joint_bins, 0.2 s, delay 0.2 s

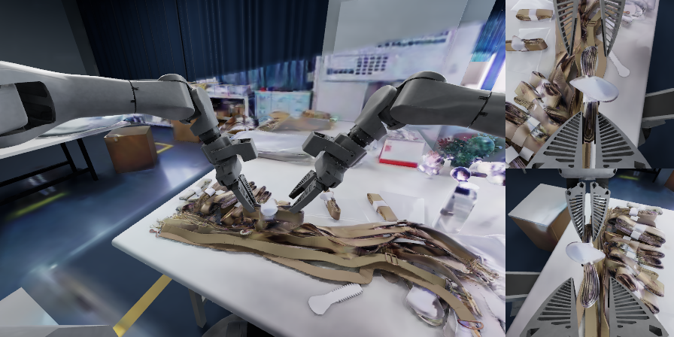R joints -1 -66 -78 -113 44 -48 58, 258 -101 239, 9 54 -83, 99 -15 1, 59. L joints -17 42 103 -92 -45 33 -62, 273 25 212, -6 -43 -90, -99 13 0, 19. Base. Camera -239 24 608, 89 0 -46, -1 -100 -1

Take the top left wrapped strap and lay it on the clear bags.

120 128 127 130 129 136 121 128 128 128 128 128 128 128 128 17 128 128 128
